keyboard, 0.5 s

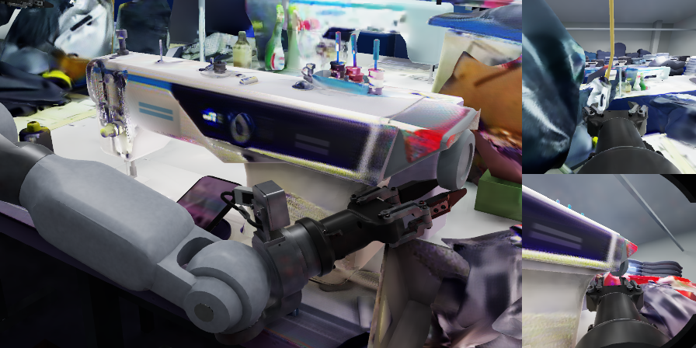R 225 295 637, 90 -23 36, 34 -14 -93, 47. L -553 193 1523, 65 28 71, 73 0 -68, 90. Camera 419, 0 40 92, 100 0 0

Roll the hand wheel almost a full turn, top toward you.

R> a2 f4 s11 e1 j1 z11
